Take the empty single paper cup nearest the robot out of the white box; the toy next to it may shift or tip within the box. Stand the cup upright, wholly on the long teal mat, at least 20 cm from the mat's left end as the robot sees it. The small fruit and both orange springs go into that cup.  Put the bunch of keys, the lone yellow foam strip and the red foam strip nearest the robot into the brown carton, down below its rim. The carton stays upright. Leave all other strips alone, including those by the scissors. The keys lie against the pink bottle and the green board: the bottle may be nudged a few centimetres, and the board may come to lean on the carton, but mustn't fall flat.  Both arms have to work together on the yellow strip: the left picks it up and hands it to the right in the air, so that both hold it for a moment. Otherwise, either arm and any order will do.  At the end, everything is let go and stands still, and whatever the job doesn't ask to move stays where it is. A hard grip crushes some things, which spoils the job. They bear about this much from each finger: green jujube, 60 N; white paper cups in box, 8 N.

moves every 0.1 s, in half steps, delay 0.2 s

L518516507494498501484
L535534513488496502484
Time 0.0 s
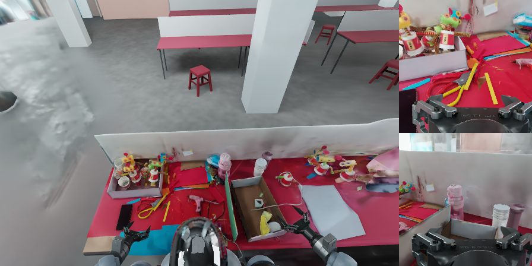C545 R604740349460529587590496543104e580755222 L413777345520557580597501476103e428745201

L553536518486496501473e463498508
L555536519486496501481e367440499
L556542513484498503472e308406517
L557552507482500504481
L557550507482500504472
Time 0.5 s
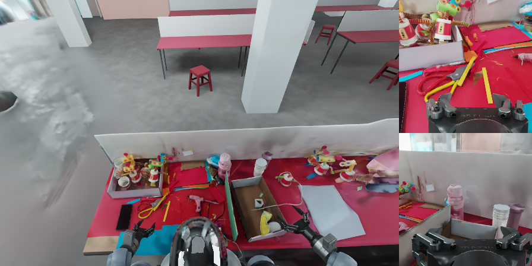C545 R604740349460529587590496543104e580755222 L424788350514567573598500482064e407739208

L553544511484498503481e376478601
L548538513486498503474e403494606
L544536513486498503483
L524522509492498502490
L507506507e486502523
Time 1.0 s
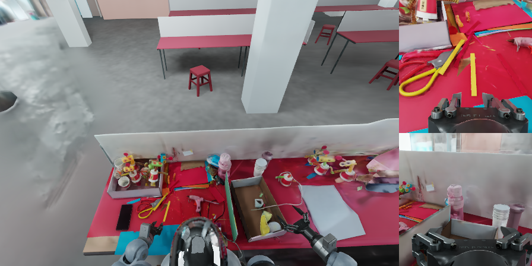C545 R604740349460529587590496543104e580755222 L435797352510576564599500485030e382732223

Le489492508
hold
hold
hold
L502516522
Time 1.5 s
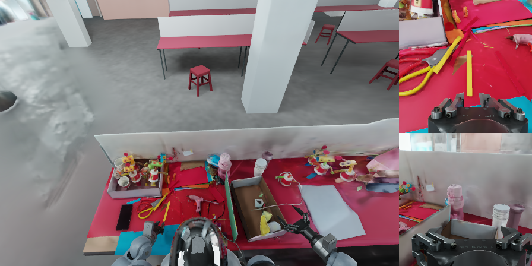C545 R604740349460529587590496543104e580755222 L436798354510576564599500484028e379735232

L505532544
L504546558e486532572
L505550562e484526579
L499544545
L499536525
L501522506500500500472e479486529
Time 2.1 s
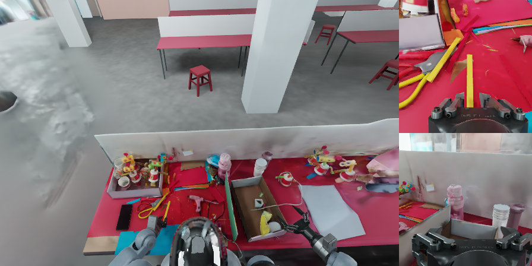C545 R604740349460529587590496543104e580755222 L437807365510576564599500485028e377739242

L500508502500500500472e468470531
L496502501498502502481
L500502500500500500490
L500502498500500500490
L500502498500500500490
